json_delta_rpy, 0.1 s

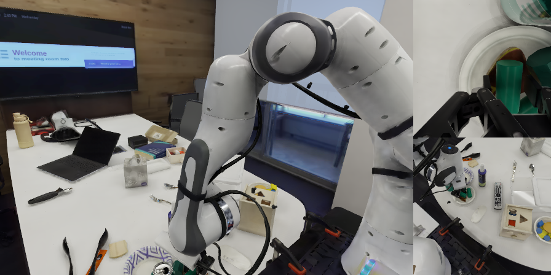R 385 254 36, 0 3 -100, 98 21 0, 46. Camera -31 578 669, 71 -62 -33, -65 -76 3

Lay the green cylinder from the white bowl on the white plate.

{"arm": {"position": {"x": 2.0, "y": -9.8, "z": 10.5}, "rotation": {"roll": 0.1, "pitch": 0.0, "yaw": 0.4}, "grip": 0.51}}
